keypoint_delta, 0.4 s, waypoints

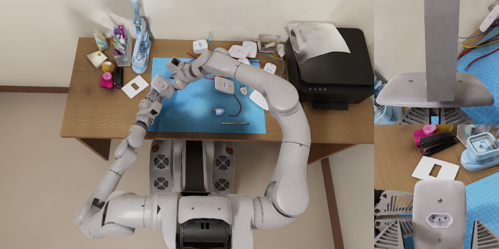R -81 1117 603, -53 83 15, 40 9 91, 99. L -114 1166 618, 31 24 92, 74 55 -39, 12. Camera 1252, 2 94 34, 100 -2 0

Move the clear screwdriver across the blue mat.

R557483482503500489495498502 L500500500491494504509507495
